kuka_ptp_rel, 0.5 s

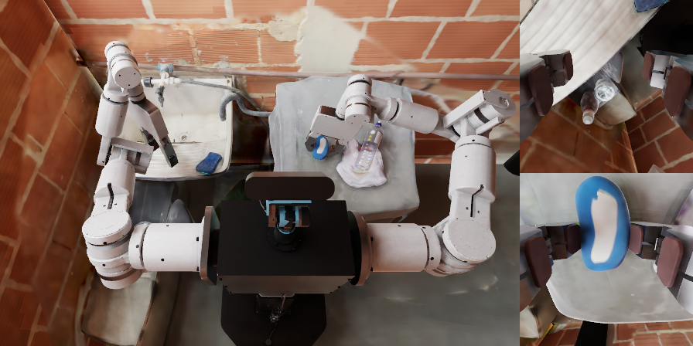R joints -1 70 15 -103 -95 -100 -85, 494 -188 40, 13 8 -99, -26 -96 -11, 61. L joints -149 -74 114 -105 -70 149 -22, 429 433 108, -12 -1 -99, -68 -73 9, 102. Camera -199 45 1152, 47 1 -88, 0 -100 -1

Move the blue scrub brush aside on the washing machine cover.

R: PTP_REL {A1 1.13, A2 0.41, A3 0.82, A4 0.74, A5 1.13, A6 -0.99, A7 -0.11}
R: GRIP(61.1)
